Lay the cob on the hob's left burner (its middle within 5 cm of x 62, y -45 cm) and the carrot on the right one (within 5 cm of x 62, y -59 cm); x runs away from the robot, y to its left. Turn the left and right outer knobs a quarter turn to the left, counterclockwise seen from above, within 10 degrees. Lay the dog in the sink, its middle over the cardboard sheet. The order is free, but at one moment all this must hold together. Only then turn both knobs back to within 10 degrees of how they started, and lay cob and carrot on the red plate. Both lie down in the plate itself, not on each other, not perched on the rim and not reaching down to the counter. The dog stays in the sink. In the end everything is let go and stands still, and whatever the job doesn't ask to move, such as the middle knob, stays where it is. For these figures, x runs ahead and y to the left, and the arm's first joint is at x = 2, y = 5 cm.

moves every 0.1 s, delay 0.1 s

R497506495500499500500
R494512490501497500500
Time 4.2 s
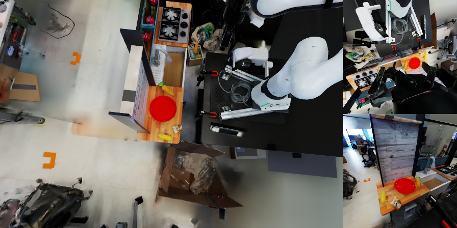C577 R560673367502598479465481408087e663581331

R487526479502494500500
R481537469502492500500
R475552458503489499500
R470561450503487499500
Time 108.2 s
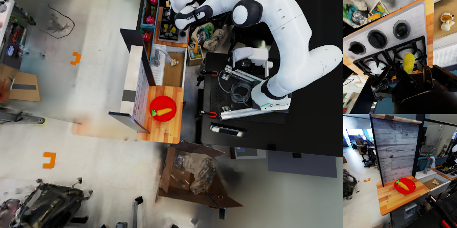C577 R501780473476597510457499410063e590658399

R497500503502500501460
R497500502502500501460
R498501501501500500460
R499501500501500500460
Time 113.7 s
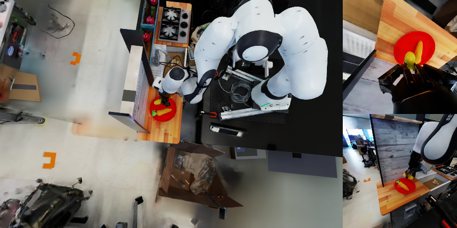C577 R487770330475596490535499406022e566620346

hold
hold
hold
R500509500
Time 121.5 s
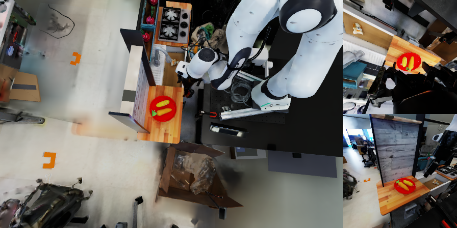C577 R517750342475596490536500407087e588596353

hold
hold
hold
hold
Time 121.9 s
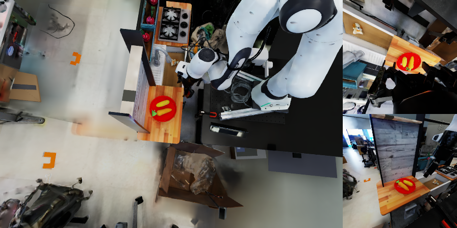C577 R517750342475596490536500407087e588596353

done
